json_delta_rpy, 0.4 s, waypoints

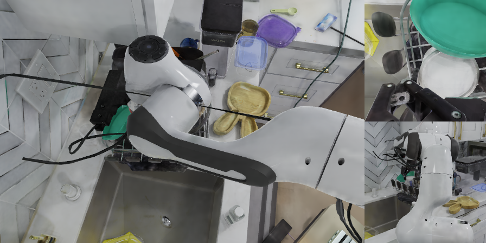R 712 146 147, 12 11 -99, 62 -78 -1, 87. Camera 400 266 814, 34 -30 -89, -65 -76 1

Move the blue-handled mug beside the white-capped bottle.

{"arm": {"position": {"x": -1.2, "y": 0.0, "z": -12.9}, "rotation": {"roll": 0.1, "pitch": -1.3, "yaw": -0.4}}}
